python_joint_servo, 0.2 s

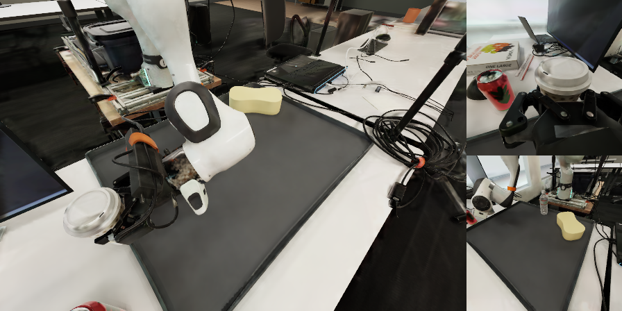R joints -19 59 3 -72 -77 104 -48, 621 -442 113, -26 -90 -35, -96 28 0, 77. Camera 910 -357 469, -51 46 -72, 67 74 1
arm.servo_j([-0.340, 1.035, 0.044, -1.264, -1.344, 1.816, -0.845])
arm.gripper.move(0.077)

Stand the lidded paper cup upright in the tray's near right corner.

arm.servo_j([-0.305, 0.964, 0.065, -1.380, -1.284, 1.720, -0.773])
arm.gripper.move(0.078)
